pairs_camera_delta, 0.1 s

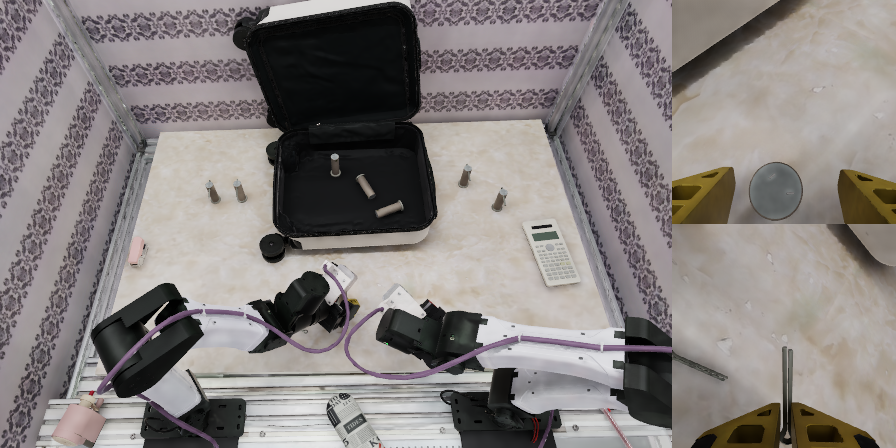R 162 186 926, -3 -11 99, 68 -73 -6, 3. L 15 153 1004, 58 -14 80, 70 58 -41, 50. Camera 977, -4 -54 -84

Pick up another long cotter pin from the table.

R: position x=-36 y=-31 z=-13 rotation rx=+12.7 ry=-0.7 rz=-7.4 grip=-3 | L: position x=-6 y=-17 z=-24 rotation rx=+0.0 ry=-0.7 rz=-0.3
